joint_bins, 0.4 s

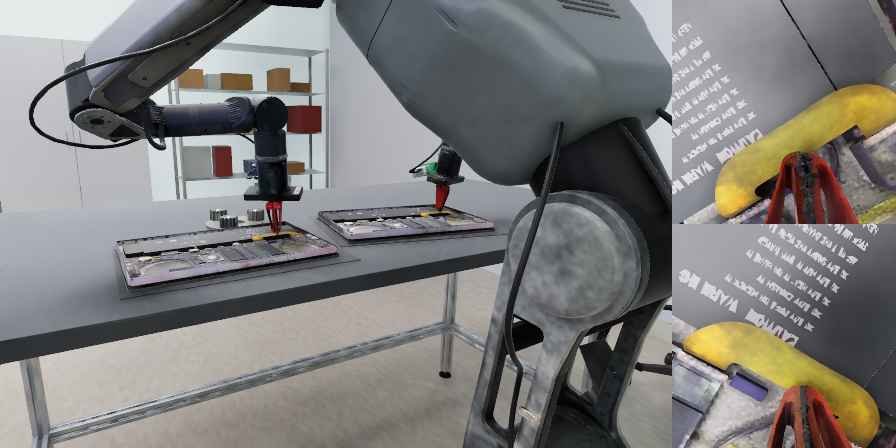R joints 11 114 -48 -38 -71 51, 321 -319 43, 17 6 -98, 35 -94 0, 0. L joints -10 144 -48 43 88 -62, 309 131 40, 16 -11 -98, -55 -83 0, 0. Camera -509 451 254, 85 -48 -23, -49 -87 0

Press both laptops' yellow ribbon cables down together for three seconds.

126 129 126 126 129 128 0 130 128 126 130 127 129 0
